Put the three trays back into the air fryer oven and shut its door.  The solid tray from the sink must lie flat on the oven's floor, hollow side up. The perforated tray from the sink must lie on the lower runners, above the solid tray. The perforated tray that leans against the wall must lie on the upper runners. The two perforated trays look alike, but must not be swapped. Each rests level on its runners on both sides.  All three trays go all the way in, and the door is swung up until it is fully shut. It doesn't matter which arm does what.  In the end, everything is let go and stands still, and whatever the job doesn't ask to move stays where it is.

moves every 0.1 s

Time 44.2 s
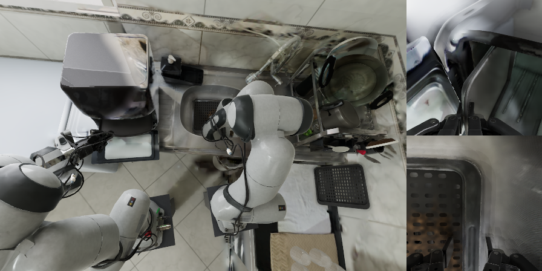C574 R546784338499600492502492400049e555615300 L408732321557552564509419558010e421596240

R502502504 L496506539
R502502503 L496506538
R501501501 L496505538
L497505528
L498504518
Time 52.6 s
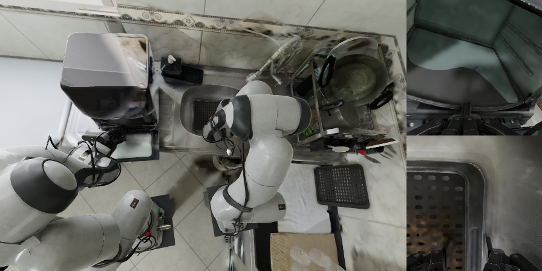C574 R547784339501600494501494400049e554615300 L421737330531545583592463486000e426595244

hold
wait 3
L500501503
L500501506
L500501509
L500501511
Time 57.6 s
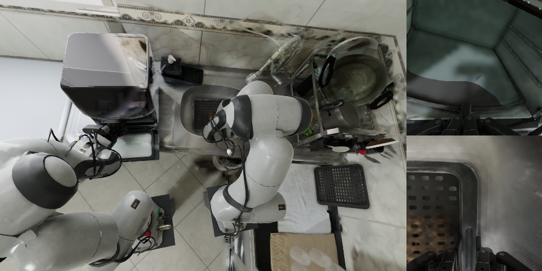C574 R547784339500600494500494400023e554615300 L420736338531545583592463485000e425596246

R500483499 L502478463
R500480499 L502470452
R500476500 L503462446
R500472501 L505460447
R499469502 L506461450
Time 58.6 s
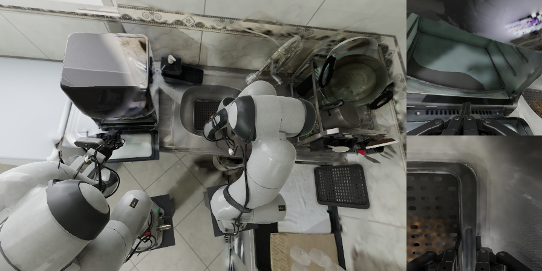C574 R548783337501599490499490401023e555613298 L421726320531547583592464486000e444589233

R498474507503498500490 L504491489501501497500
R498475508503498500490 L502492490
R499478509503499500490 L502493492
R500482510503500500490 L502495495
R500488509 L501497498
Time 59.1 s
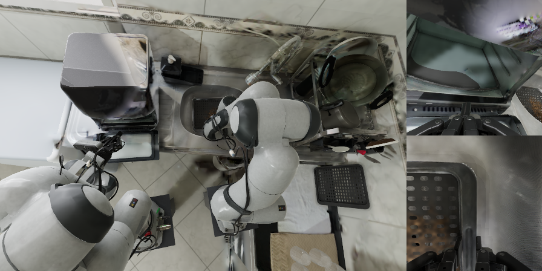C574 R547778337501600491502491400023e555610294 L421724318532545583591462485000e446589232

R500495506
R499501504
R499504502 L500502502
R499505501 L500502502
R499505501 L500502502
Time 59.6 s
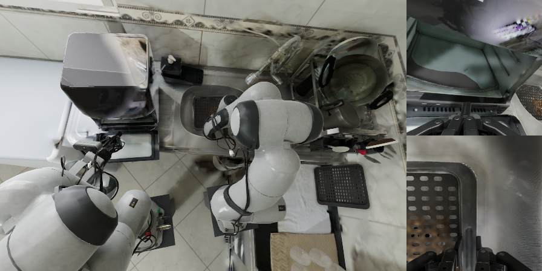C574 R548775338501600493501493400023e555608292 L422724317532545583592463485000e448588231

R499505501 L500502502
R499505501 L500502502
R499505501 L500502502
R499504502 L500502502
R499504502 L500502502
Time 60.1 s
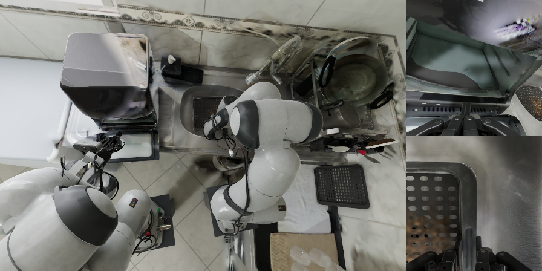C574 R547776338501600492501492400023e555608293 L422724317532545583592463485000e448588231

R499503504 L500502502
R499502505 L500502502
R499501505 L500502502
R500500505 L500502502
R500500503
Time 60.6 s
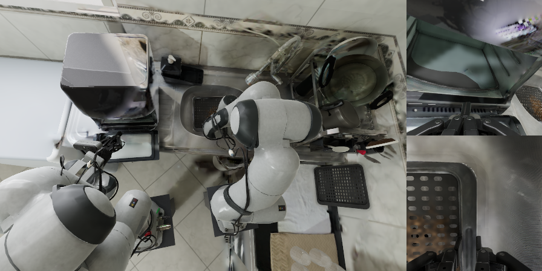C574 R547776339501600492501492400023e555609293 L421724318532545583591462485000e447589231

hold
hold
hold
hold
hold
R500487499499499500490 L509494491499502497514
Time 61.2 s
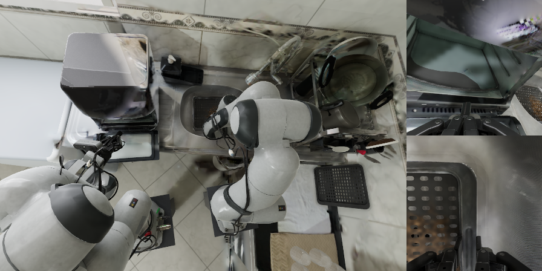C574 R547776339501600493501493400023e555609293 L422724318533545583591462485000e446589231

R500475499498499499490 L518489483499503494512
R500460498495499499490 L537483487498505486522
R502445497493499498490 L552478492497505480511
R503435495492499498490 L566476499495506475519
R504431492491500497490 L575478504492508473509
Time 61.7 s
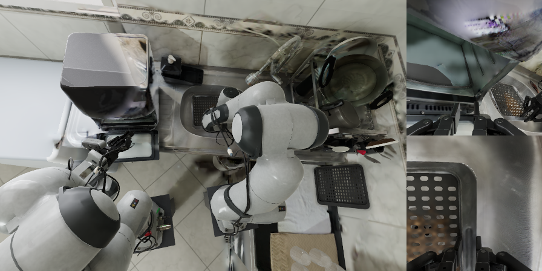C574 R546766340501599486502486401023e554603286 L437720317548539578579443479027e449588231

R503432487491501497490 L581481505489508473513
R503435483491503497490 L582483505488508473505
R501440478492506498490 L583487503486506473500
R500443474492508499490 L582489503485504473500
R499449468494512499490 L582496499483503474500
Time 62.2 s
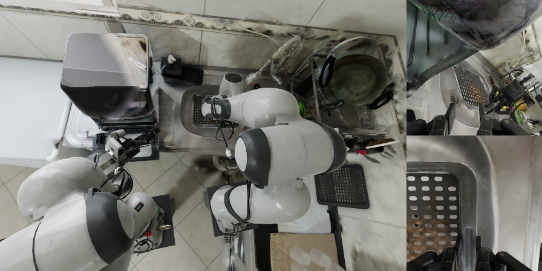C574 R545746335501597475497475403022e553595270 L469716320569530565552416483036e453589232

R498453463496515500490 L582502497482502474500
R498461458499518499490 L580511494481502473500
R498467453500520499490 L579519492481501473500
R499473451502521498490 L571525493481500474500
R498476451502521499490 L565529496481500474500
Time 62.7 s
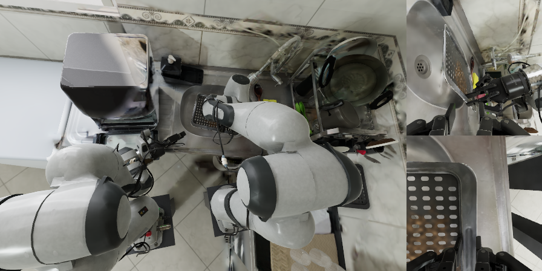C574 R542737324493596474479473406022e552590255 L499720315581522554525403502036e448591243

R499479456502518498490 L552527500484499478500
R500481462502516498490 L541525503486498481500
R501484473502512498490 L524517506491497488500
R501487481502508498490 L512511507496497493500e485518528
R501489488501505498490 L502505506499497498500
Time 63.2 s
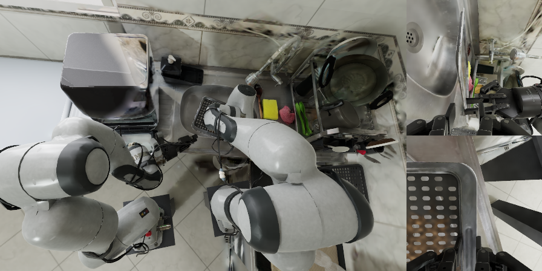C574 R541734316489596476467474409022e551588243 L512727314585514550507401516036e435601263

R501491491501504498490 L498501505
R501492492500504498490 L498498504
R501493492500503498490 L497497503
R501493493500502498490 L497496502
R501493494 L497497501
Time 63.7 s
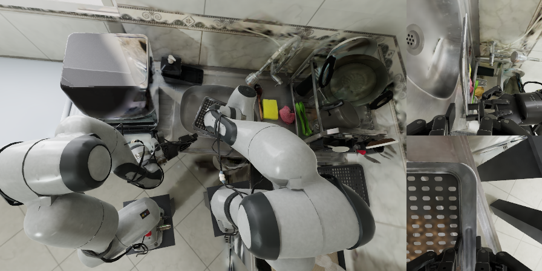C574 R541733314489597477464474410022e551588241 L513728316585514552506402516036e435602265

R501494496 L497497499
R501497498 L498498498
L498498497
R502501501 L499499497
R502502501 L500499498
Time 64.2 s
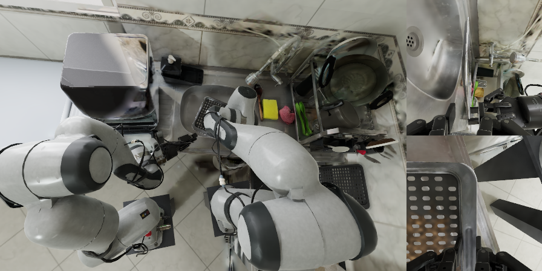C574 R541731313489597478463475410022e551588237 L512727316584514552507401515036e436601264

R502502501
R502502501
R502502501
R502502501
R501502502
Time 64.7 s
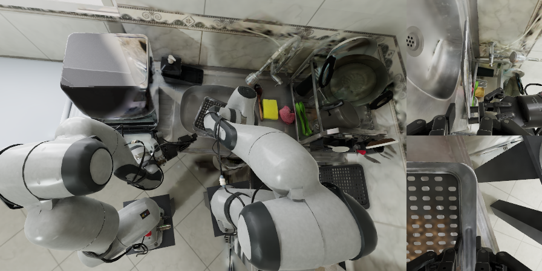C574 R541731313490597477464475410022e551588237 L512727315584514552507401515036e436601263

R501502502
R501502502
R500502502
R500502502 L508502502498499500500
R500502502 L516503504497497501500
R500501502 L522504504497498501500
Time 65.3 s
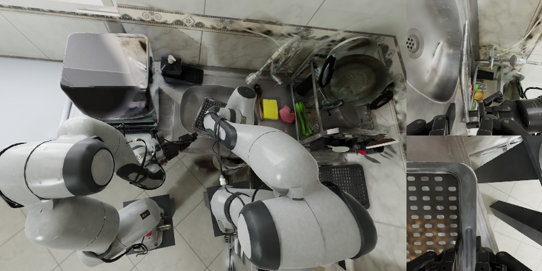C574 R541731312490597477464475410022e551588237 L513727317582514555506402516036e437601263

R500500503 L525505502
R500500503 L522506504
R500499503 L518507508
L516508511
L516509512
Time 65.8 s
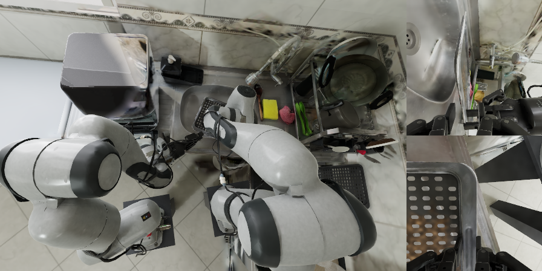C574 R541731313490597477464475410022e551588238 L520727318582515555507402517036e441600264

L514509510
L511509507
L508509505
L506509503
L505509503
